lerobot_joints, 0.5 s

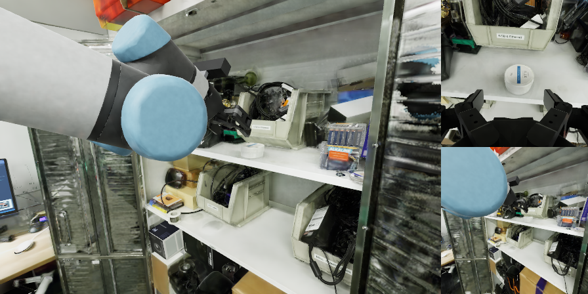R joints -196 -84 106 -167 -76 -10, 688 -3 397, 82 0 -57, 0 -100 0, 81. Camera 254 -301 473, 77 60 -21, 60 -80 -3
{"j1.pos": -196.4, "j2.pos": -83.8, "j3.pos": 106.4, "j4.pos": -166.5, "j5.pos": -76.4, "j6.pos": -9.5, "grip.pos": 95}

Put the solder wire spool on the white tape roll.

{"j1.pos": -181.6, "j2.pos": -76.2, "j3.pos": 114.2, "j4.pos": -182.8, "j5.pos": -88.7, "j6.pos": -1.2, "grip.pos": 95}
